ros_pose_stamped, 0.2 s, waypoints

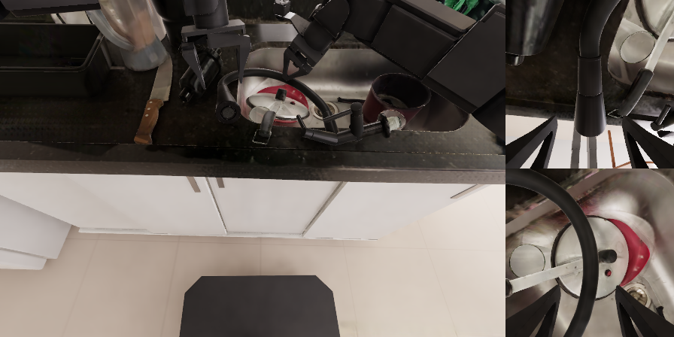R 691 -73 202, 21 36 -91, 85 -53 -1, 55. L 586 83 256, -32 -8 -94, 20 -98 2, 69. Base. Camera 218 27 546, 50 -1 -86, -1 -100 0
right_pose: {position: {x: 0.6915, y: -0.0726, z: 0.2015}, orientation: {x: -0.855, y: -0.472, z: -0.185, w: 0.108}}
right_gripper: {position: 0.0548}
left_pose: {position: {x: 0.5861, y: 0.0830, z: 0.2559}, orientation: {x: 0.981, y: 0.098, z: -0.166, w: 0.026}}
left_gripper: {position: 0.0686}
base: {forward: 0.0000, left: 0.0000, turn_left: 0.000}

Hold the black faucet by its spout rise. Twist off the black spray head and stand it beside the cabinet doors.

right_pose: {position: {x: 0.6919, y: -0.0728, z: 0.2011}, orientation: {x: -0.855, y: -0.472, z: -0.185, w: 0.108}}
right_gripper: {position: 0.0544}
left_pose: {position: {x: 0.5867, y: 0.0824, z: 0.2564}, orientation: {x: 0.981, y: 0.098, z: -0.165, w: 0.027}}
left_gripper: {position: 0.0682}
base: {forward: -0.0001, left: 0.0000, turn_left: 0.000}
